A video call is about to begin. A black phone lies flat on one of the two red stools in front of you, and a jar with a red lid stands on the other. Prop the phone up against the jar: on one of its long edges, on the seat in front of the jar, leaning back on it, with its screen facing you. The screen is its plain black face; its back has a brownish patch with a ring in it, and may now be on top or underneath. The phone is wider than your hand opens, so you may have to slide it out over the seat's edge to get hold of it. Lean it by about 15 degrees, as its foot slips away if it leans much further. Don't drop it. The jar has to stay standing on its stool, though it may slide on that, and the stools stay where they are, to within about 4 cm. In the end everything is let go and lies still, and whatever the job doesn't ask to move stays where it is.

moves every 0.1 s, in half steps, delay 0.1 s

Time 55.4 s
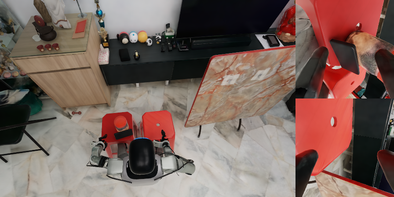C558 R527795353490551585494414551072e560749287 L419794341508576564497436576058e447758288

hold
hold
hold
hold
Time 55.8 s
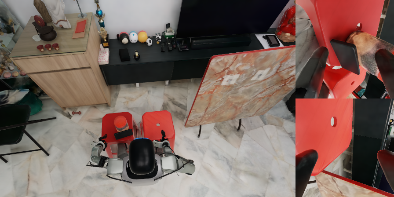C558 R527795353490551585494414551072e560749287 L418794341508576564497436577058e447758288

hold
hold
hold
hold
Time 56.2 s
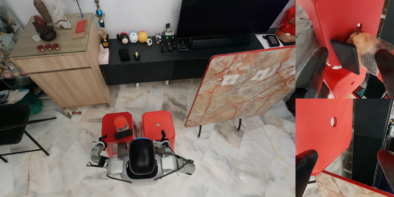C558 R527795353490551585494414551072e560749287 L418794341508576564497436577058e447758288

hold
hold
hold
hold
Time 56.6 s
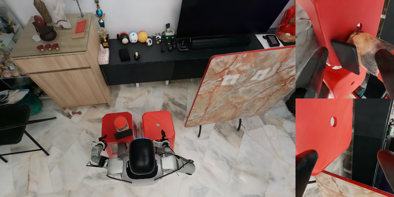C558 R527795353490551585494414551072e560749287 L418794341508576564497436577058e447758288

done
